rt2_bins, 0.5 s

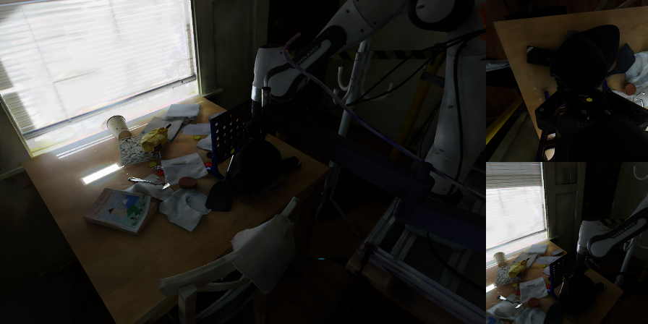R 559 171 135, -1 12 -99, 20 97 12, 38. Camera -19 880 784, 52 -57 -63, -73 -68 1

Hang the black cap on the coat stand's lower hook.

0 128 128 128 128 128 127 255
